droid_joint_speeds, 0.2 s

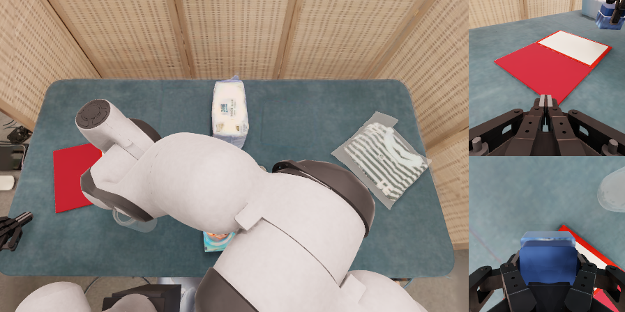R joints 43 32 7 -105 -6 137 135, 424 242 93, 2 1 -100, -80 60 -1, 60. L joints -68 -28 144 -138 -49 124 107, 274 576 71, 72 -48 -50, -56 -83 -1, 1. Camera 157 -23 868, 36 -1 -93, 0 -100 1

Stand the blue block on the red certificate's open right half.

[0.12, 0.43, -0.01, 0.77, -0.01, -0.33, 0.06, 0.77, 0.00, 0.00, 0.00, 0.00, 0.00, 0.00, 0.00, 1.00]
